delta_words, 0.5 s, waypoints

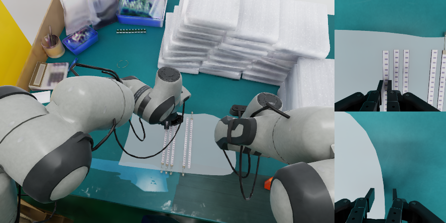R 282 924 351, 0 100 0, 99 0 -11, 34. L -2 921 442, -1 100 0, 99 1 -11, 10. Camera 954, 0 87 49, 100 0 0

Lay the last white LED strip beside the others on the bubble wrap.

R left 1 down 9 away 2 tipaway 0 close 34 L right 2 down 8 away 1 tipright 1 open 15
